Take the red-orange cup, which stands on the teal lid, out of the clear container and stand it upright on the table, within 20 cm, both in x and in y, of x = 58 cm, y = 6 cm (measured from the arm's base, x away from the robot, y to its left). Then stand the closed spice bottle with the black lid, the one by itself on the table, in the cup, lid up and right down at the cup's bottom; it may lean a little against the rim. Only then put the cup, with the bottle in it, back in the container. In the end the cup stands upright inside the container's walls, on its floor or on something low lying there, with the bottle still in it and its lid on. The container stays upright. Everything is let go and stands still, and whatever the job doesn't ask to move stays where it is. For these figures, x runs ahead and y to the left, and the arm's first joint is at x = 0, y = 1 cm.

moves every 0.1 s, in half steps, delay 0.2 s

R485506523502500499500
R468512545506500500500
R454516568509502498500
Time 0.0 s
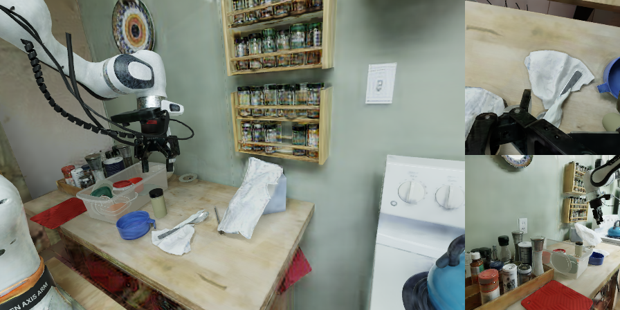C520 R438572414498595469407510536088e376463342

R445520584511502499500
R446520587511504499500
R448520589513504499500
R449520592513504499500
R451518592513504499500
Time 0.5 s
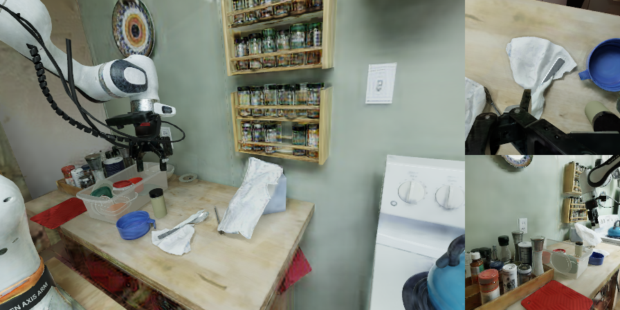C520 R429575424499596473407509536088e377463345

R448518593513506499500
R448518595512506501500
R448518593510506501500
R448520595510504501500
R448520595512504501500
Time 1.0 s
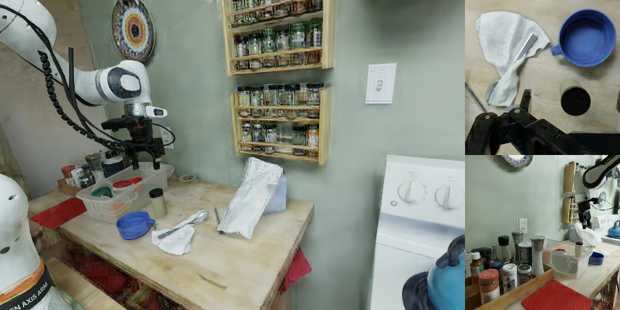C520 R419578438499598480408507538088e378463350

R448520595512504501500
R446520595512504501500
R446518595512506501500
R446518595512506501500
R443518596512506501500
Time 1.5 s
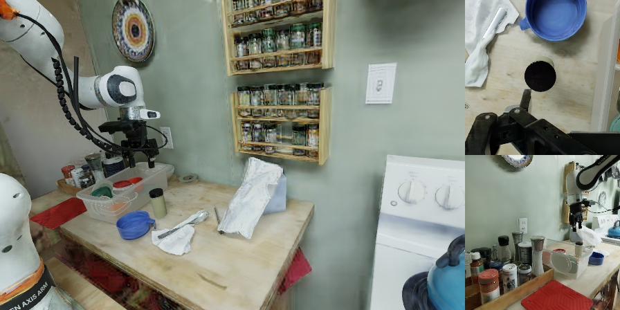C520 R409582453499599485408505539088e380464358

R443520596512504501500
R443520596512504501500
R446520595512504501500
R451518592510504501500
R457516584509504498500
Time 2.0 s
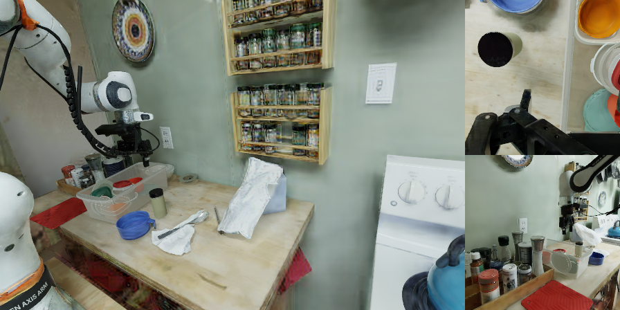C520 R399585468499600492408503540088e382466367

R467514572509504498500
R476512562507502498500
R483508553507502498500
R487506546505502495500
R488504540505502495500
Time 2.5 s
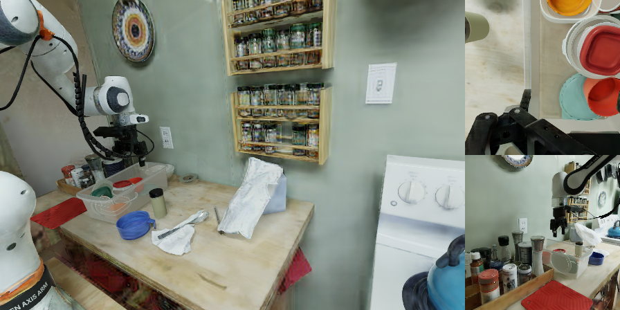C520 R391588479498600496409500542088e384469374

R490504537505500495500
R491502533505500497500
R493502531
R493502531
R496502530505502497500
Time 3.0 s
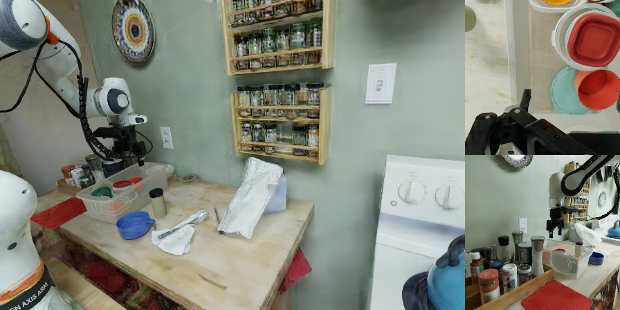C520 R388590483498600498409499542088e384470378

R497500524505500495500
R501500519
R502498515
R502498515
R502498513
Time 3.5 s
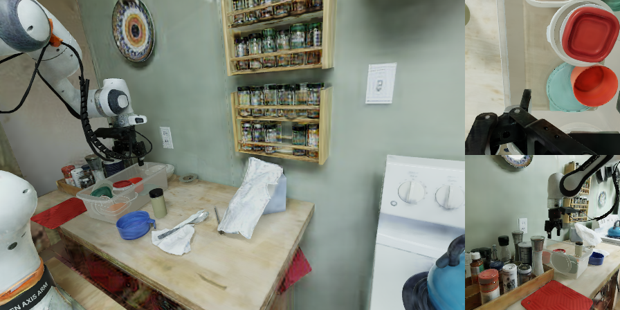C520 R387590486498600499409499542088e384471379

R501498511
R500500508
R501500504
hold
hold
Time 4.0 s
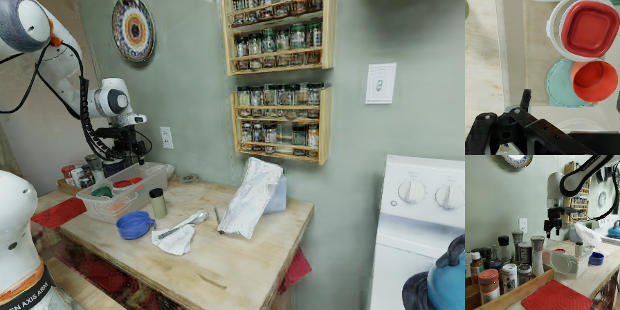C520 R387590487500600501409500542088e384471379

hold
hold
R496522513501500504460
R492546529502500509460
R490572537504500514460
R489590538506500516460
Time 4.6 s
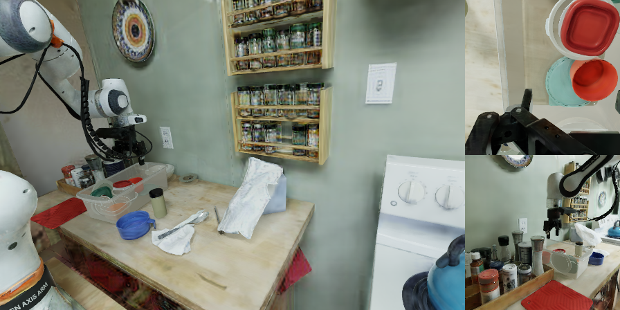C520 R387591489500600501409499542076e385472382

R490592535505498518460
R493592525504498516468
R496590520502498513477
R496574513502498509487
R498560508500498506500
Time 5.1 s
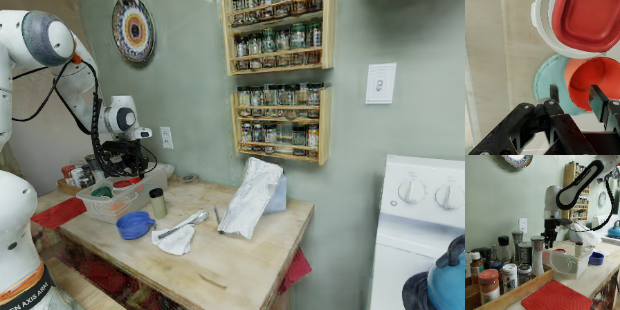C520 R385607493494600504410493542034e388477390

R503534505
R505514504
R507502504501496502475
R506496502501496502475
R506496500501496502477
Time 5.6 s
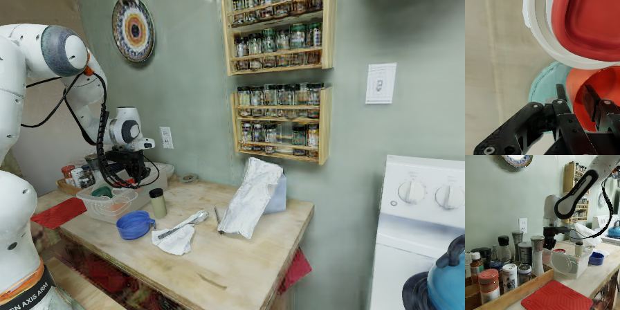C520 R384617495492600504410491543024e390482396

R505498497499498502487
hold
hold
hold
hold
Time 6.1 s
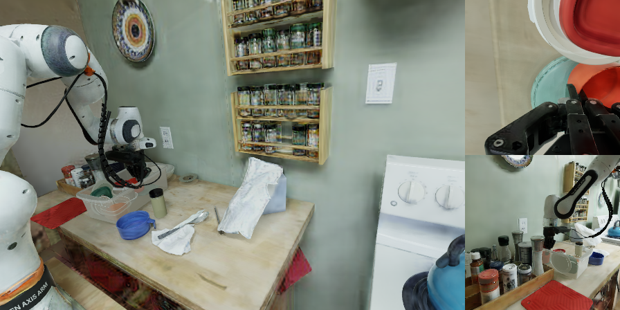C520 R385616495491600504409490541003e390482396

hold
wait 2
R507472498
R513446498
R514402496
R515364492
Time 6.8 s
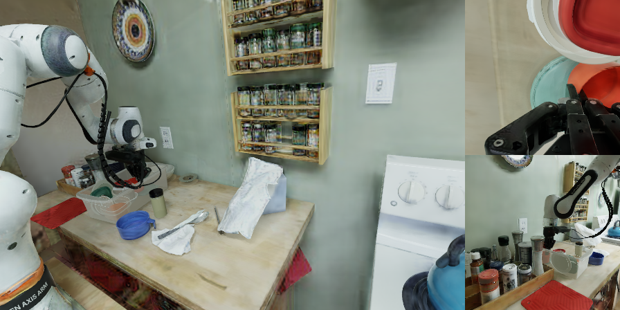C520 R385616495490599505409489541003e390481395

R526344480
R536338469
R552374455
R567410446
R575440442
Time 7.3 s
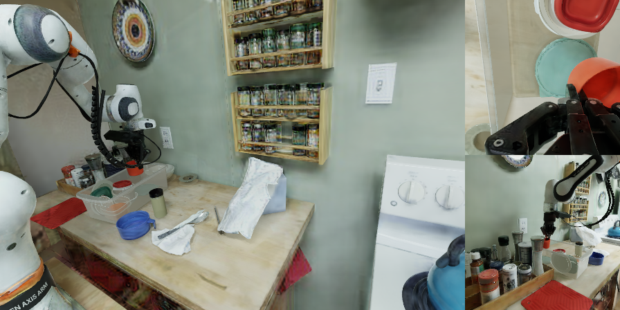C520 R390593496491599505409489541003e388475386

R556470449
R559486446
R563494441
R574496436
R562496443
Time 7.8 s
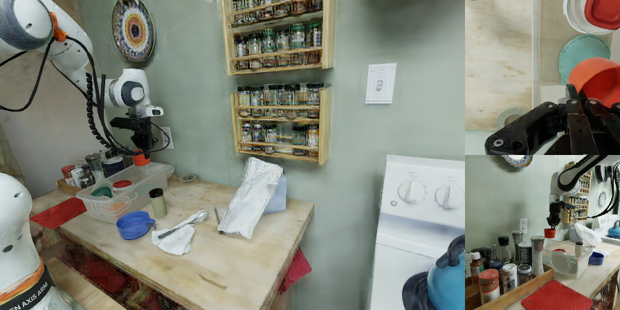C520 R402582490490599505409489541003e388470377

R565494441
R565494440
R572494435
R557496446
R560504444
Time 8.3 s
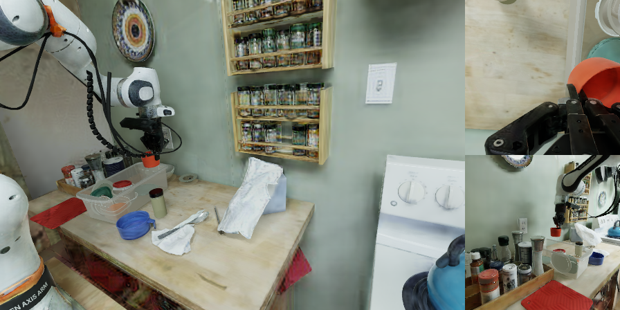C520 R415582482490599505409489541003e389469374

R562512443
R569520439
R555516451
R547534459
R538554467
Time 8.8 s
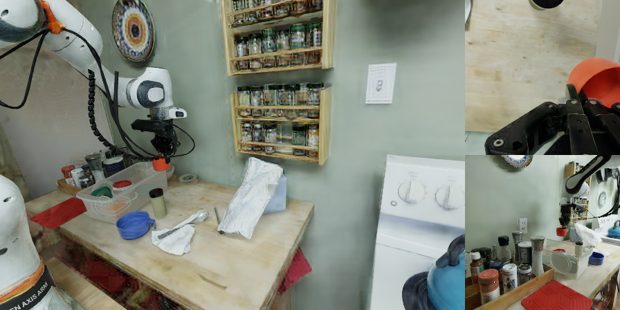C520 R428584474490599504409489541003e391468372

R540574470
R533564478
R525576486
R518580495
R511584497
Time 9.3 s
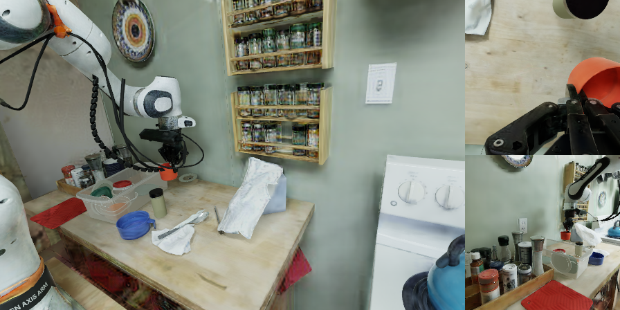C520 R435593468490599503409490541003e394469373

R511580497
R511568499
R510556501
R508546500
R506538500
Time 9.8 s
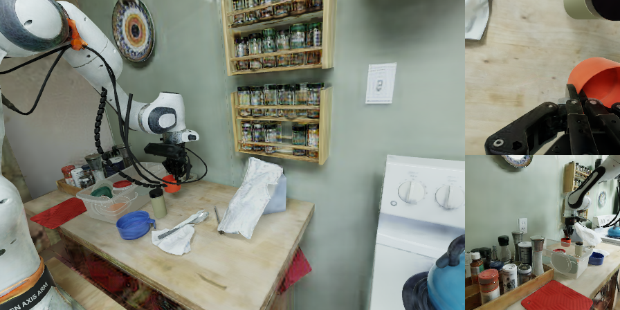C520 R436606467490599503409489541003e398473378

R506532500
R506528500
R506528500
R506528500
R506526500
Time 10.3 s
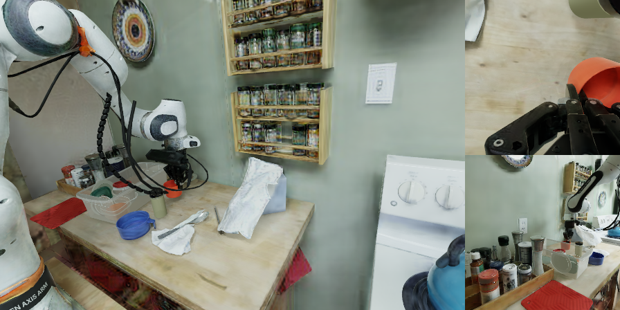C520 R436611468490599503410489541003e400474381

R505520497
R505516497
R505510497
R506508500
R506508500
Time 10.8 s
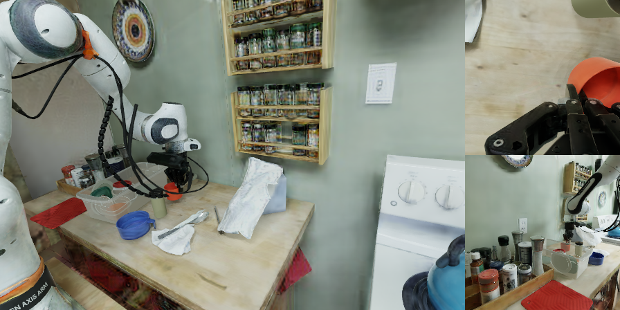C520 R436614468490599503410489541003e401475382

R504508499
R505508497
R503506497
R503504497
hold
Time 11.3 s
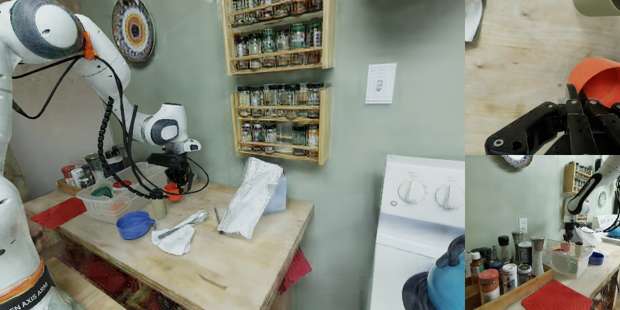C520 R436615468490599504410489541003e401476383

hold
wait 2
R499510502
R501520502
R501526502
R501528502
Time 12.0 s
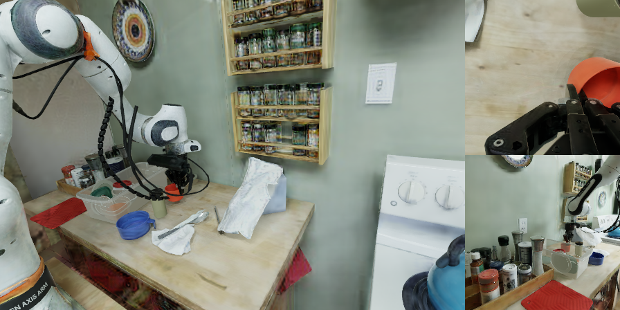C520 R437615468491599504409490541003e401476383

R501520502
R501512504
R501504504500500500522
R503502505500500500522
R501502504500500500520
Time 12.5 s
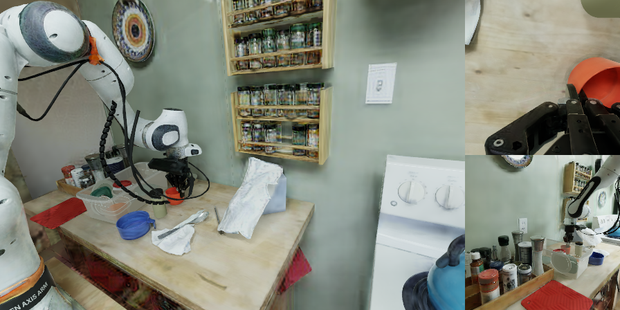C520 R437619467491599504409490541004e402477385

R503502505500500500511
R501502504
R503500503
R503500503
R503500505
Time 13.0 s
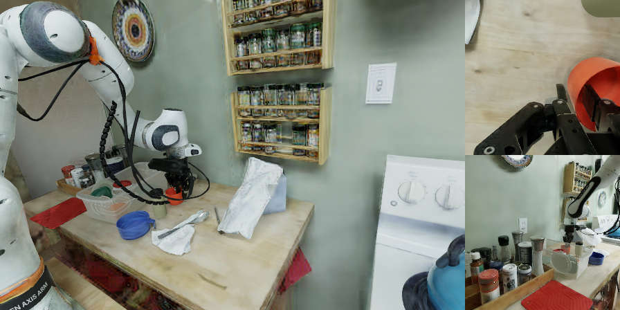C520 R437619468491599504409490541025e402477385

R501500504
hold
hold
hold
R501468498
R501436498
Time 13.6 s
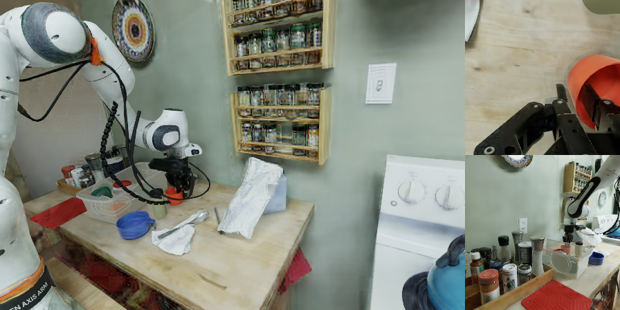C520 R437619468491599504409490541025e402477385

R496390493497502497540
R488352482495502495540
R465338455494502492540
R441342429492502491540
R443390430493502494540
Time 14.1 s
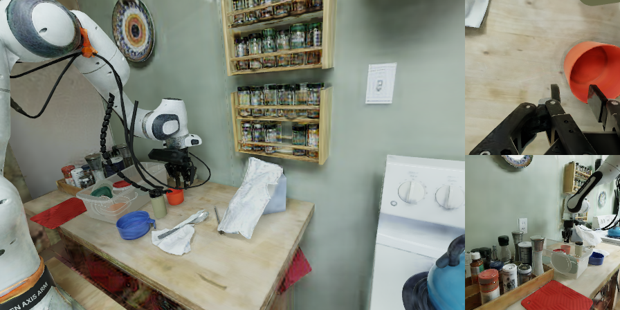C520 R438607470493600505409491540041e399474380

R433436414493504494534
R432472410493504494525
R431490407493504496516
R435492415495504496507
R452490436
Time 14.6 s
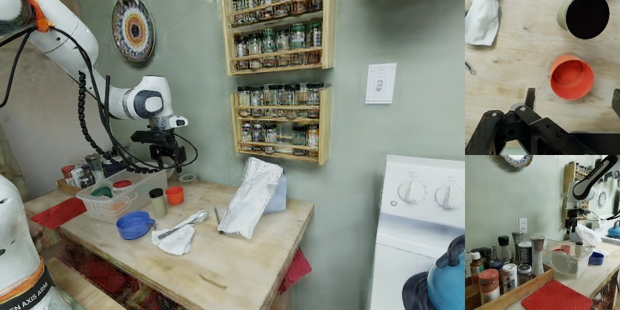C520 R431591462497600502409496540085e389466366

R461496447
R467504455
R470510460501502496500
R473512465
R473510470
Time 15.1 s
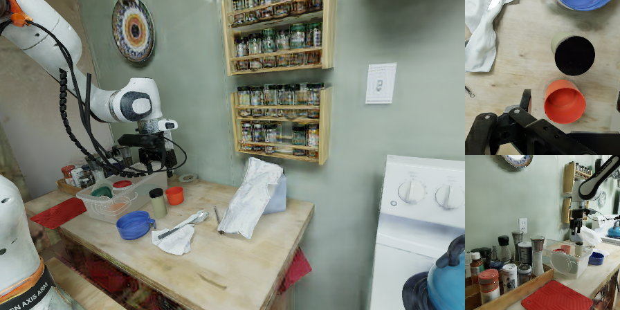C520 R424592453498600500409498540088e384464360

R477508473
R476506474
R478504475501504496500
R479502477
R483498481
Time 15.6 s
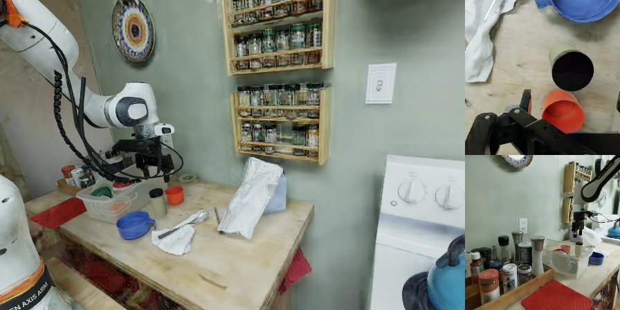C520 R422595451498600500408498540088e383464359

R486496484
R488494484
R487494486
R489494487
R493494490
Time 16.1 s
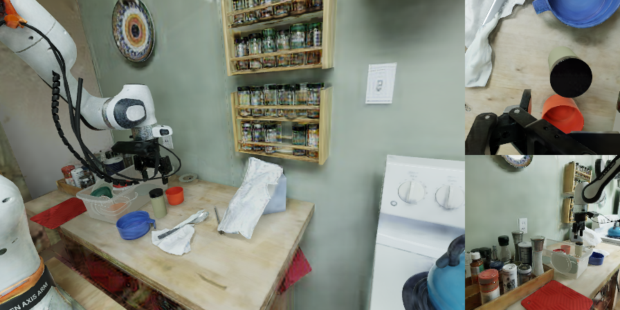C520 R421596449499600499409499541088e383464359

R498496493
R503498497
R504502501
R503504503
R501504502
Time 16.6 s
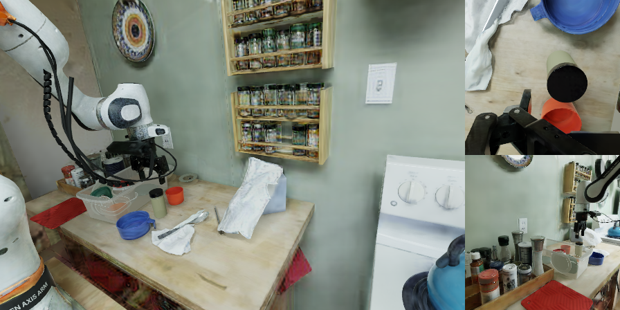C520 R419595448500600500409500542088e381463356

R501504504
R501504504
R501504504
R501504504
R501504504
R501504504
R501502504
R501500504
R501498504
R501498504
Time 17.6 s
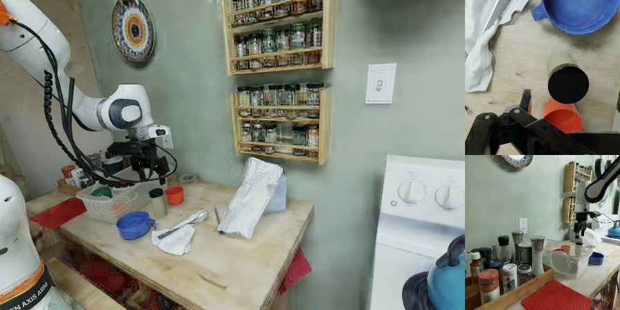C520 R419595447500600500409500542088e381464356

R501498502
hold
hold
hold
hold
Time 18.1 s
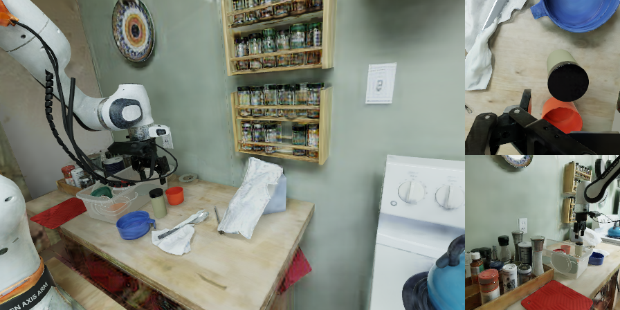C520 R419595448500600500409500542088e382464357

R500520500
R501540502
R501558502
R501570502
R502566501
R501556498
R501534496501502498460
R501516496502504499460
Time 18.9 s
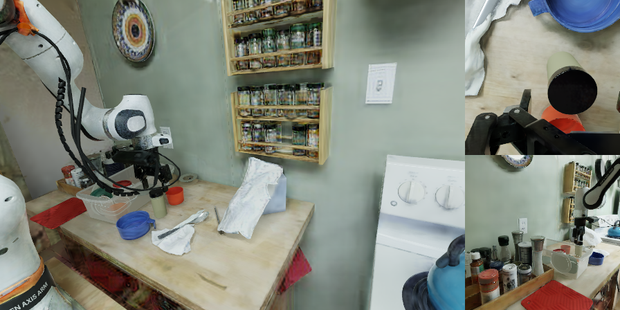C520 R420605449499600500408499540088e385465363

R501504496502504499460
R501498496502504499460
R502498494502504499460
R502498494502504499460
R500500494501504498460
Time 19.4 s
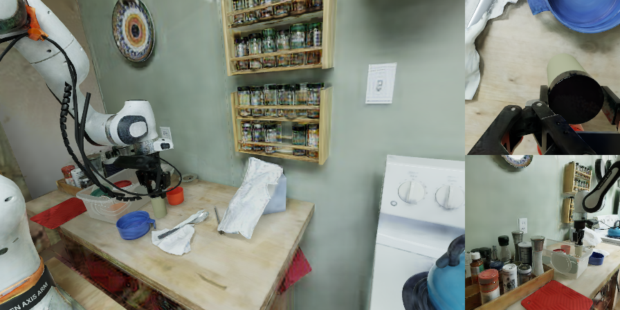C520 R420608449499600500408499540053e387466366

R500500494501504498460
R500500494501502498460
R498500493
R498500493
R498500493
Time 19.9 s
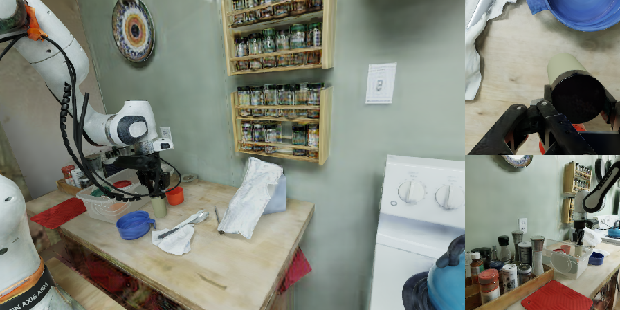C520 R420608449500600500409500542050e387466366

R498500493
R497476495
R497454495
R500414500
R499378502
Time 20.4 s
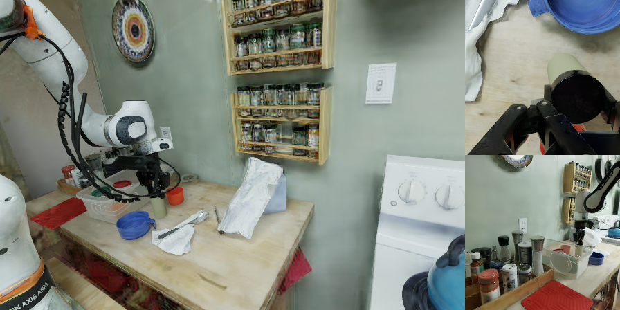C520 R420607449500600501409500541050e386465364

R511370534
R523374567
R529414587
R529452594498500508490
R527482587495498509490
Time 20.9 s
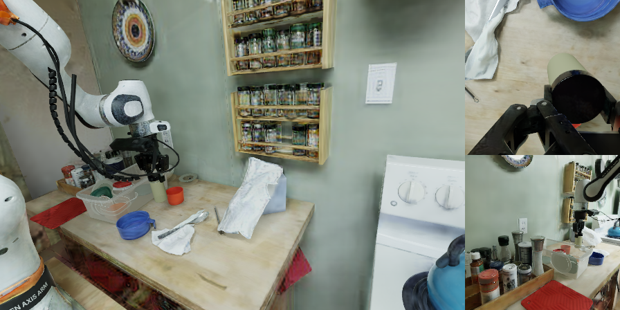C520 R423589453503600502409502542050e382464358

R526500578495498509490
R518504559494498507490
R517508551494498507490
R513510541495498505490
R512508537495498505490
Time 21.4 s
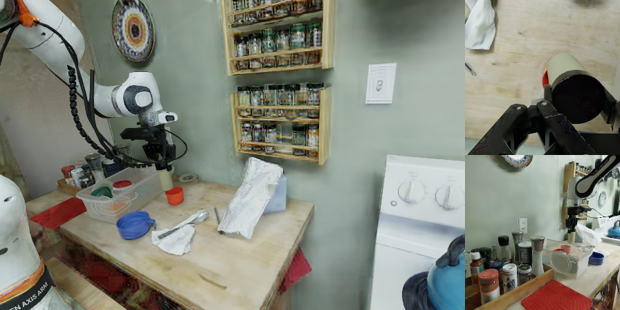C520 R426587463502600502409501542050e385465363

R513508535496498505490
R511506534
R513506535
R513506535
R512506532
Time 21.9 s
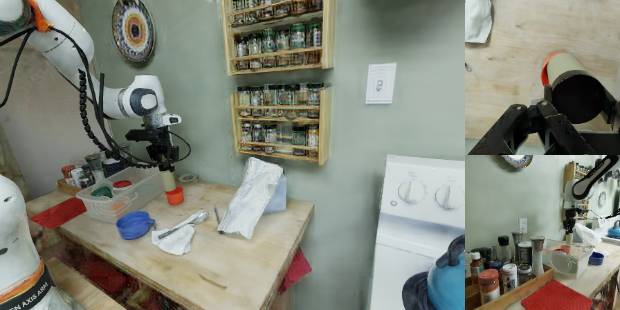C520 R428590466501600501409500542050e388467368

R511504528
R509500526
R508496523
R509494521
R507494521
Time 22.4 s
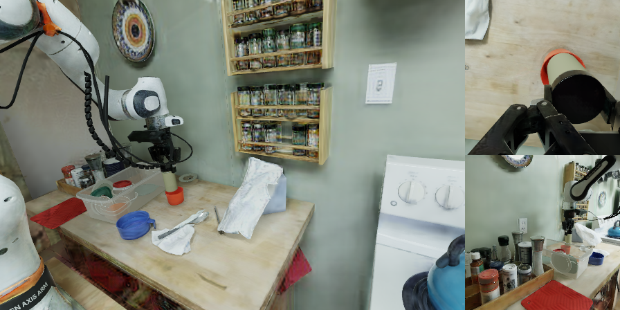C520 R428591468500600501409500542050e390468370

R507494521
R506496516
R504498509
hold
hold
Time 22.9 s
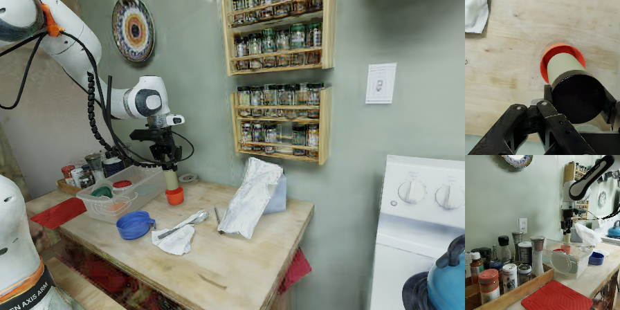C520 R429591471500600501409500542050e391468372

hold
R497498495
R497498497
R499498498
hold
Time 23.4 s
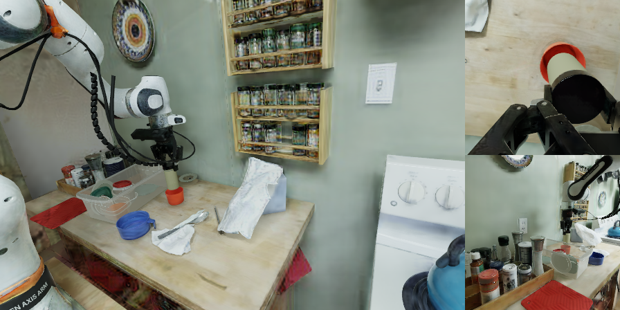C520 R430591471500600500409500541050e391469373

hold
hold
R497498497
R497498497
R497498497
R497498497
R497498497
R497498497
R497498497
R497498497
R497500497
R497500497
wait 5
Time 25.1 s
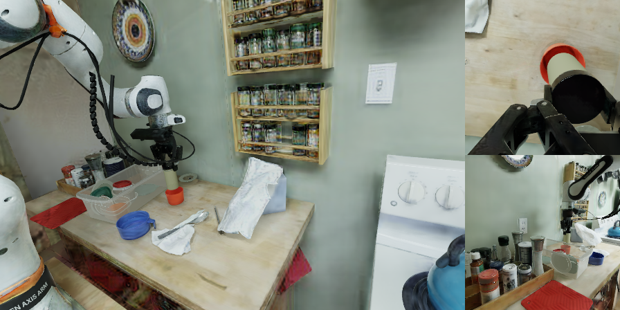C520 R429591470499600500409499541050e391469373

hold
R502528509
R504556516
R503580518
R505600520
R507594519
R509580519
R510552517
R512530518502500494490
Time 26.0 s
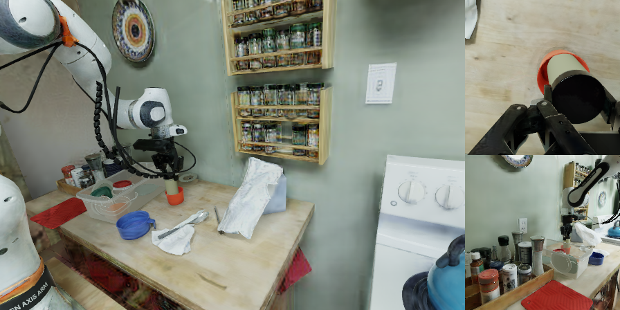C520 R428602470497600500409498541050e394471377

R510516517502500494539
R512510518502500492539
R512510518502500492539
R510510515502500494531
R507512512501502496522
